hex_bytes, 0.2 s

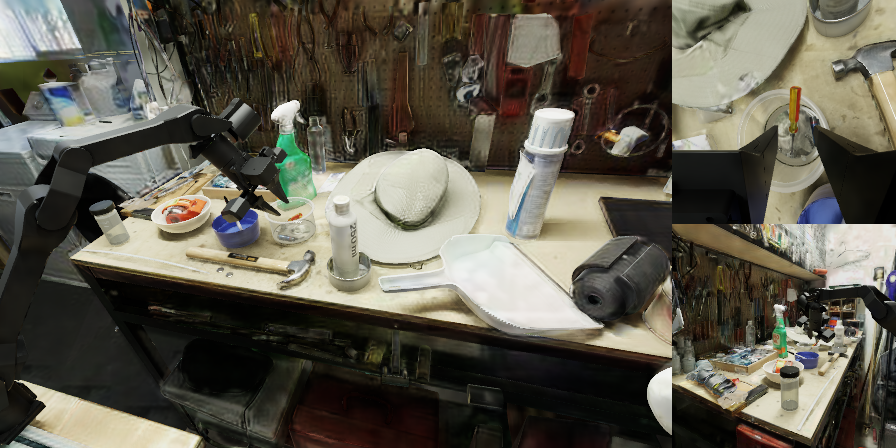R -151 359 619, 57 82 6, -46 37 -81, 32. Camera 452, -4 56 83, 100 8 0

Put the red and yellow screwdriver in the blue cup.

80B7FC88B8057FE80CC54
